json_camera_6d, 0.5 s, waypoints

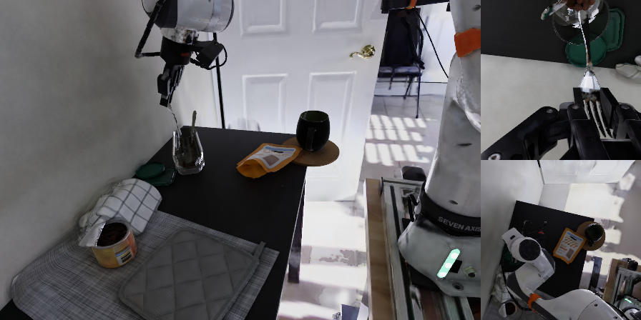R -200 -163 841, -31 77 55, -17 53 -83, 23. Camera 521, -6 -85 -53
{"arm": {"position": [-0.200, -0.163, 0.841], "rotation": [0.936, 0.351, 0.033, -0.168, 0.526, -0.834], "gripper": 0.023}}

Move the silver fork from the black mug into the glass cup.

{"arm": {"position": [-0.195, -0.116, 0.869], "rotation": [0.933, 0.359, 0.039, -0.168, 0.528, -0.833], "gripper": 0.000}}
